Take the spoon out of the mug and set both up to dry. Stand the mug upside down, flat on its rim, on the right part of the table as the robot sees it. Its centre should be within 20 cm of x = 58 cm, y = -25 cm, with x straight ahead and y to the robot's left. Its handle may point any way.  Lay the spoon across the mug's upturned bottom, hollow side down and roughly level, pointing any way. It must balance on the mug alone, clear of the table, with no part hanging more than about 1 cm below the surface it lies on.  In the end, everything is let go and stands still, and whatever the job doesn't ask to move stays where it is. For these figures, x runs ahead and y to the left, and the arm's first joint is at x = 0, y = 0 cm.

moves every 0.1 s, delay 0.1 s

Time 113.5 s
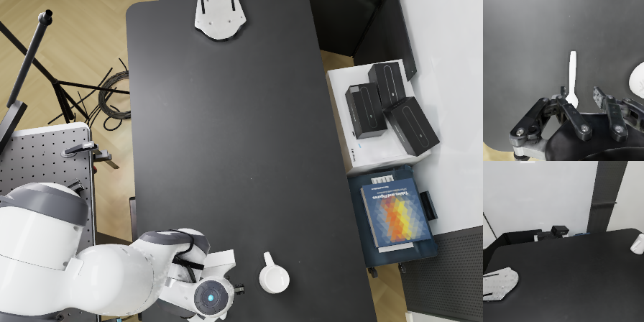C574 R485801239500600501599500516053e426641257

R488490501
R488490501
R490491500
R492493500
R496496500
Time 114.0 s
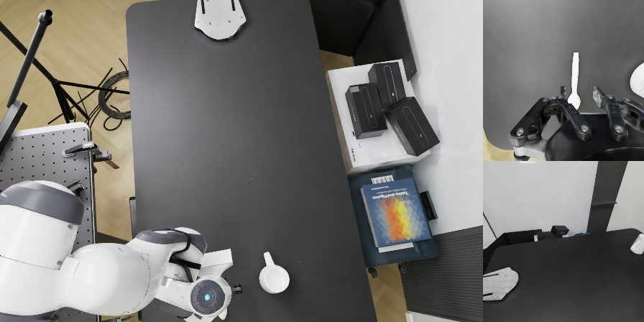C574 R482799239500600501599500516053e425639257

hold
hold
R502503500
R502503500
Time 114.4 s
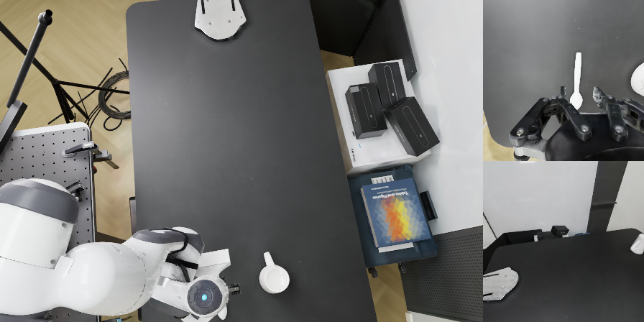C574 R481798239500600500599500516053e424637258

R502503500
R502503500
R502503499
R502503499
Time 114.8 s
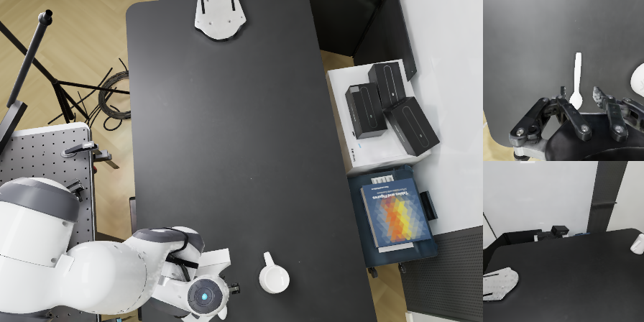C574 R481798239500600500599500516053e424637258

R502503499
R502503499
R502503500
R502502500
R502501500
R502501500
hold
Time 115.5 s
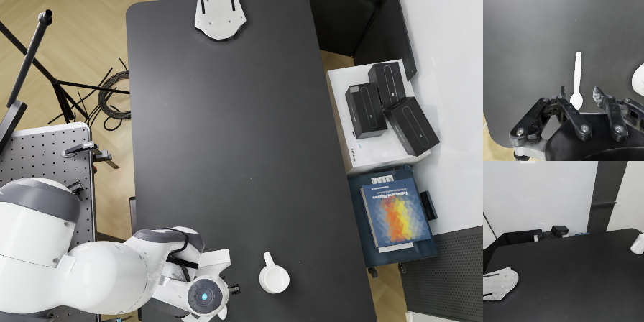C574 R482799239500600500599500515053e425638258

hold
hold
hold
hold
R500502500500500500488
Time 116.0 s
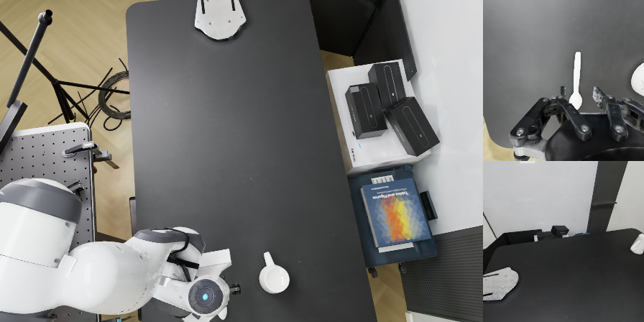C574 R482799239500600500599500515051e425638258

R501505500500500500488
R501508499500500500492
R502510499
R502511498
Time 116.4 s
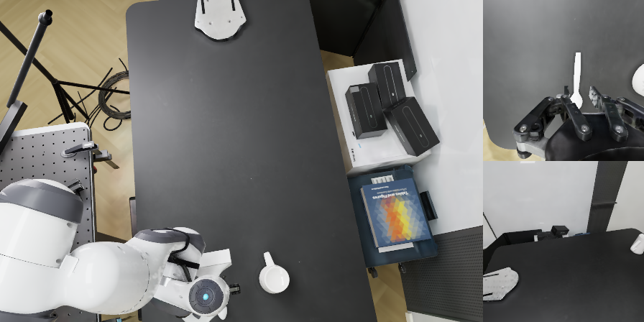C574 R482801239500600500599500515041e426640257

R503511498
R502509498
R503508498
R502509498
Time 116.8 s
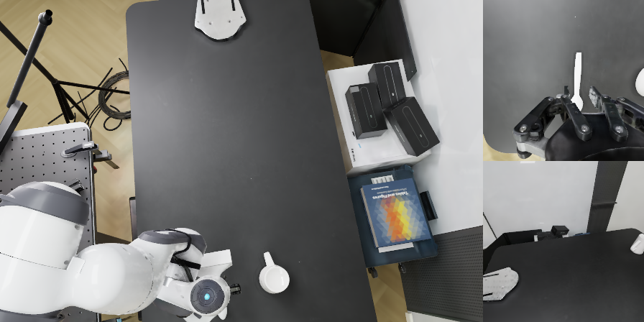C574 R482804239500600500599500515041e427642257

R502509498
R502510498
R502510497
R502511497
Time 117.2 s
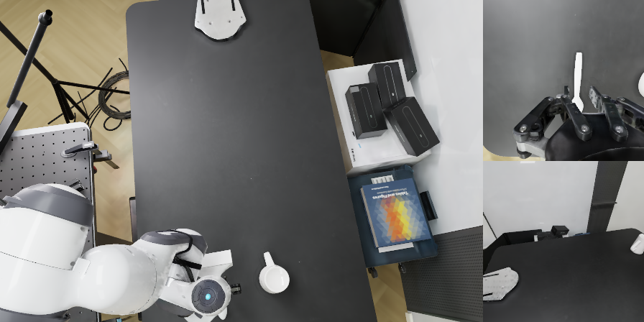C574 R483806239499600500599500515041e428644257

R502511497
R502510498
R502510498
R501510498
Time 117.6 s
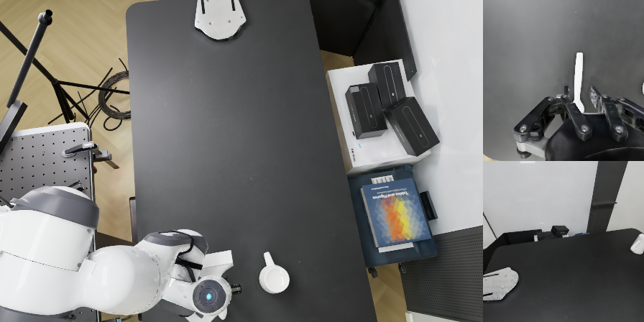C574 R483809239499600500599501515041e429647256

R501509498
R501508498
R501506498
R502505498
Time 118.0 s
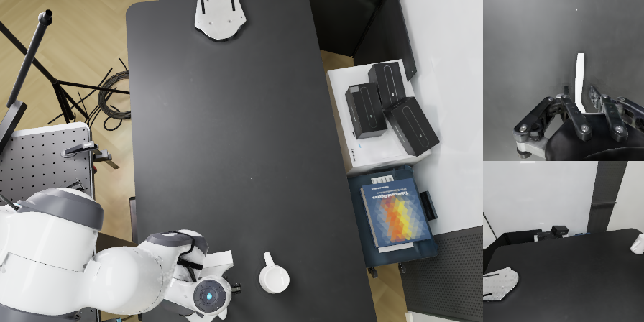C574 R483811239499600500599501515041e430649256

R501504498
R501504498
R501504498
R501504498
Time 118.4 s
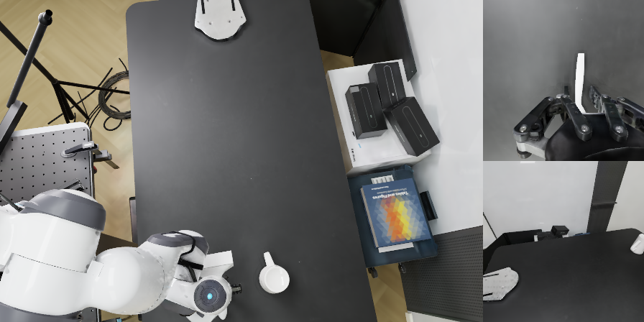C574 R483812238499600500599500515041e430650256

R501504498
R501505498
R500506498
R500507498
R500500500
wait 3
R500500500500500500460
R500500500500500500460
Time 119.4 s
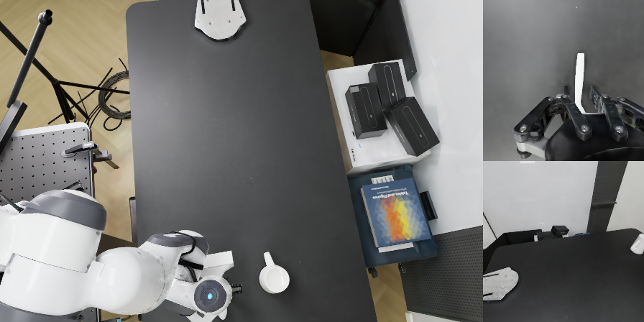C574 R483812238500600500599500515032e430650256

R499501500500500500463
R498501501500500500473
R498499501500500500483
R498499501500500500489
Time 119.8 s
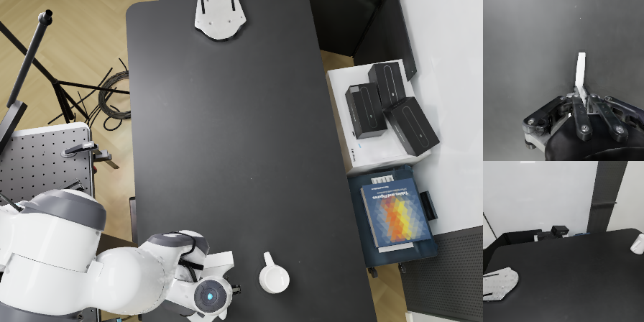C574 R483812238500600500599500515011e430649256

R498499501500500500489
R498499501500500500489
R498499501
R498499501
R498499501
R498499501
R498499501
R498499501
R498499501
R498499501
R498499501
R498499501
R498499501
R498499501
R500477502
R502456503
R503435503
R502419504
R500413506501500503490
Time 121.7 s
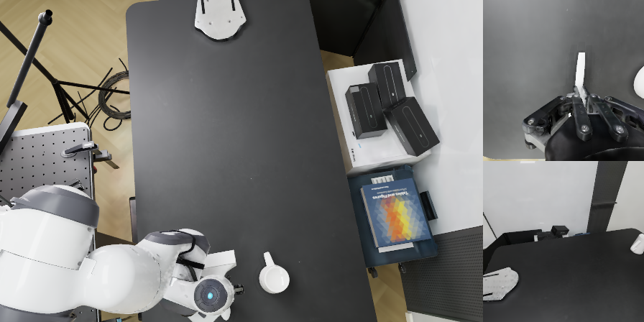C574 R487802238503600499599497515011e426642258

R499412508501500504490
R507419513501500504490
R516427517501500504490
R525447521501500503490
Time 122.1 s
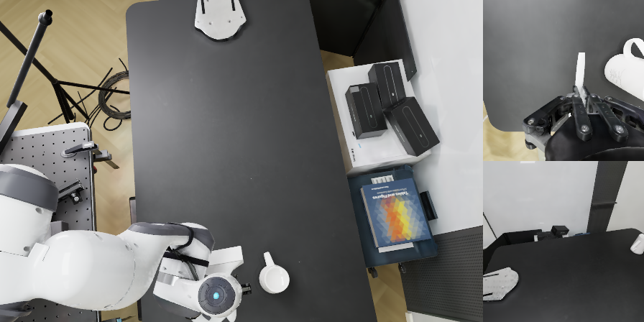C574 R493777241502600499599498515011e419628262

R531465521501500503490
R535480519501500503490
R539491518501500504490
R542498516501500503490
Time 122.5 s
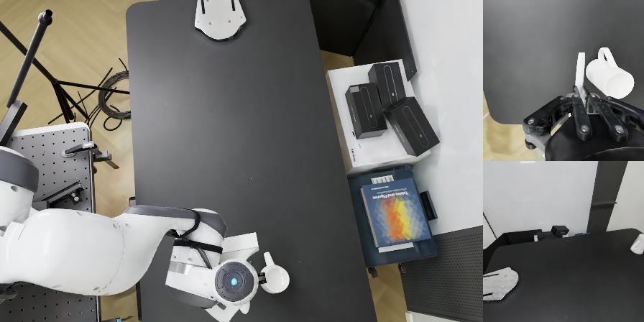C574 R504769248502600499599498516011e418626266

R542502514501500503490
R533504510501500503490
R528508507501500503490
R523510505501501503490
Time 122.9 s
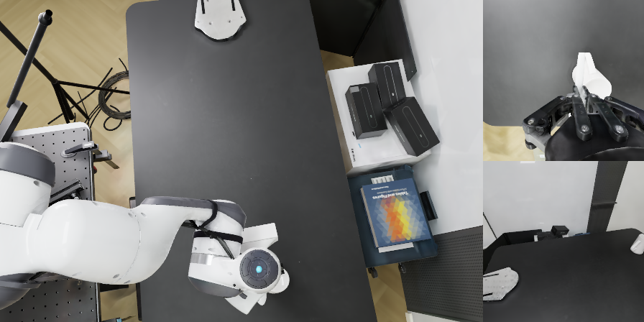C574 R512770252502600499599498516011e421630268

R520510504501501503490
R518510504501500503490
R516508503501500503490
R514506503501500503490
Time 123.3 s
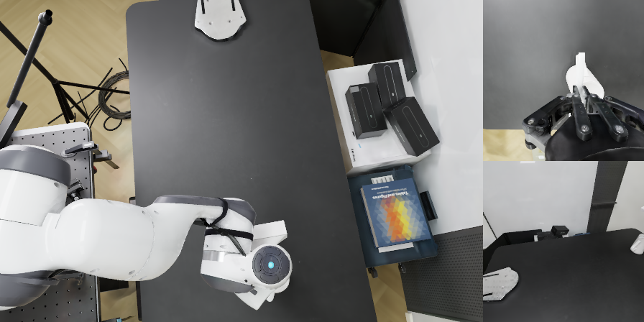C574 R517774253502600499599498516011e425634268

R512504502501500503490
R511503502501500503490
R510503501501500503490
R509502501501501503490
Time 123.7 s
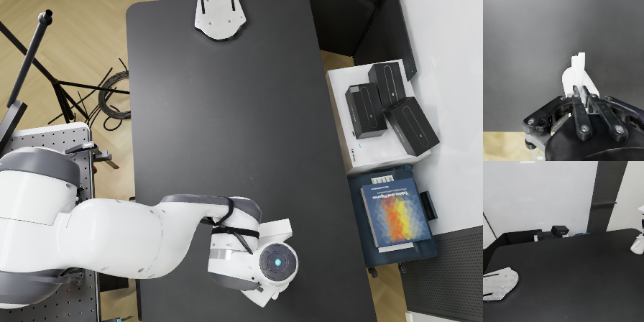C574 R520776254502600499599498516011e427637269

R507501500501501503490
R505499499501500503490
R503498499
R502497499
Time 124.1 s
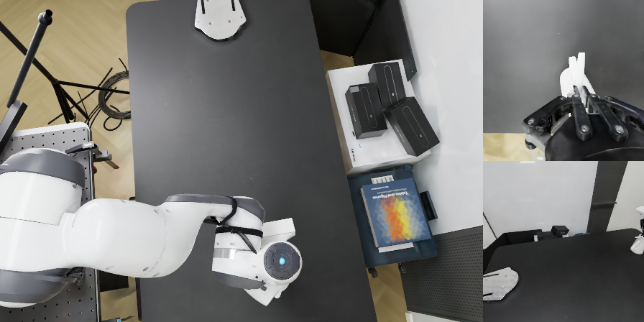C574 R521776255502600499599498516011e427639269

R501497499
R501497499
R501498498
R501499498
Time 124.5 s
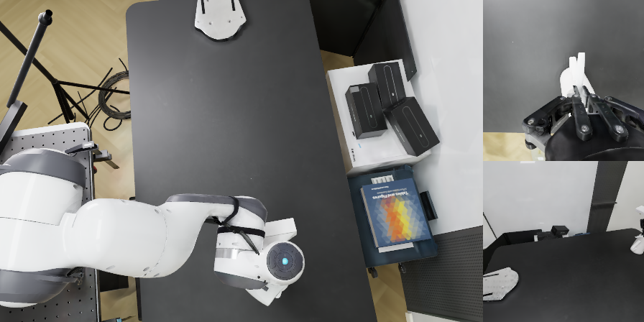C574 R522775255500600500599500516011e428639269

hold
hold
hold
hold
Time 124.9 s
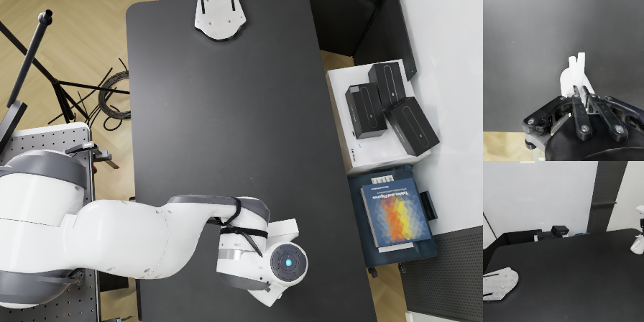C574 R522776254499600500599501515011e428640268

hold
hold
hold
hold
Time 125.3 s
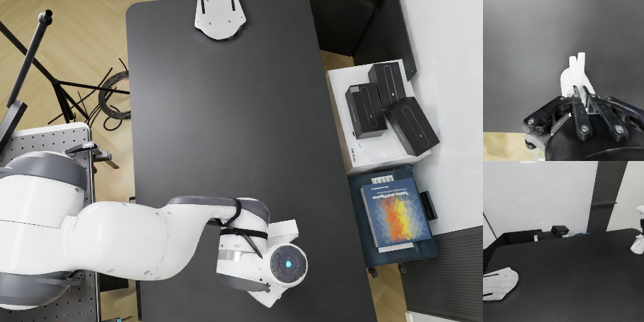C574 R522776254499600501599501516011e428640268

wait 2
R501502500
R502505501
R504507501
R504508501
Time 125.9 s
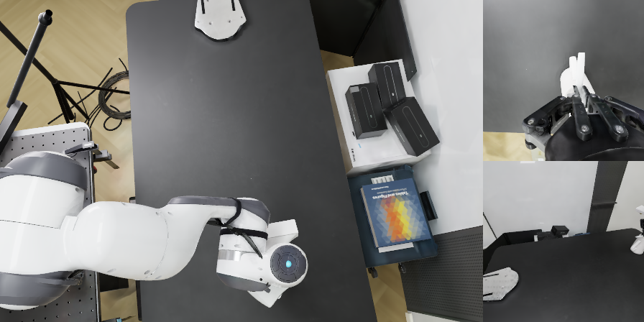C574 R522776254499600501599501516011e428640268

R504510501
R504511501
R503509500
R504506500
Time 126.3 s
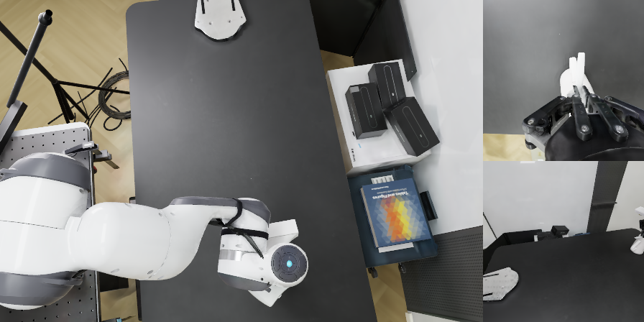C574 R522779255498600501599501516011e429641268

R504504500
R504502500
R503502500
R503502500
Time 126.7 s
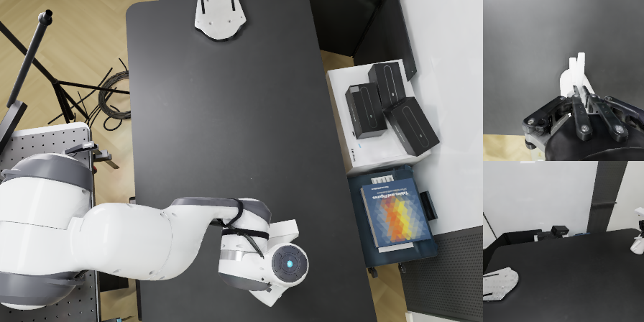C574 R522779255499600501599501516011e429642268

R502503500
R502502500
R502502500
hold
hold
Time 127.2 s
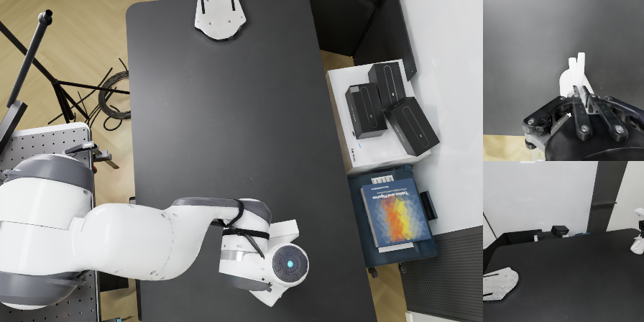C574 R522779255499600501599501516011e429643268

R501500500499501499526
R500500500499501499526
R500500500500501500525
R499500500500501500515
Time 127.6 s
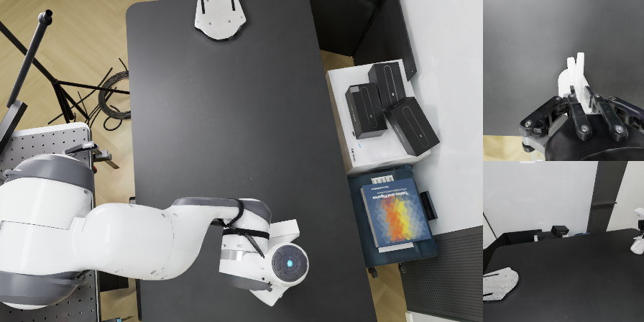C574 R523779255500600501599500516032e429643268

R498500499500501500506
R498500499
R498500499
R498500499
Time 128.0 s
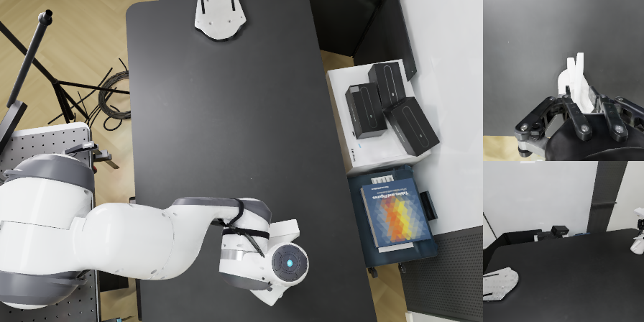C574 R523779255500600501599500516038e429643268

R498500499
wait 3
R498490500
R498479500
R496468499500500500540
R492458498500500501540
